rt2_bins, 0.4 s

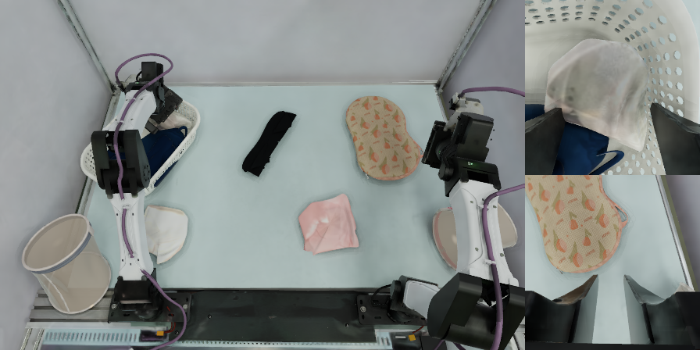R 332 -391 217, 78 -19 -60, -24 -97 0, 28. L 571 349 58, 48 28 -83, 77 -58 25, 87. Camera -174 1 963, 51 3 -86, 2 -100 -2

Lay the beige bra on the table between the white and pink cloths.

0 128 128 128 128 128 128 174 129 129 126 128 128 129 0
